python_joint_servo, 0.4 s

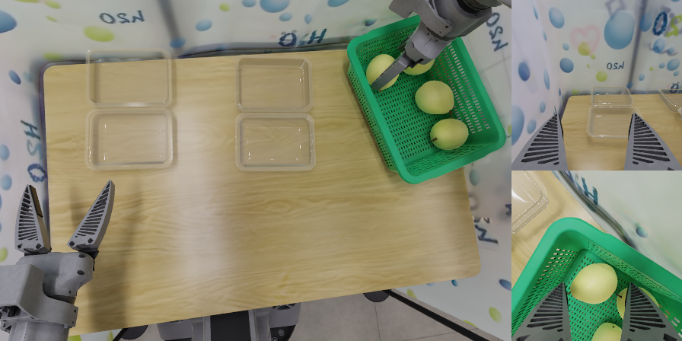R joints 43 -48 -109 -65 29 -54 65, 584 -404 73, 0 0 -100, 76 -65 0, 105. L joints 128 -3 -8 -163 -5 18 -6, 339 256 157, 92 -1 -39, -1 -100 0, 119. Base. Camera 290 -6 712, 11 -11 -99, -7 -99 10
right.servo_j([0.748, -0.843, -1.898, -1.142, 0.504, -0.935, 1.138])
right.gripper.move(0.105)
left.servo_j([2.236, -0.060, -0.143, -2.845, -0.089, 0.308, -0.111])
left.gripper.move(0.119)
base.move(0.000, 0.000, 0.000)

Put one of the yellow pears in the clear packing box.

right.servo_j([0.750, -0.818, -1.956, -1.108, 0.586, -0.899, 1.080])
right.gripper.move(0.106)
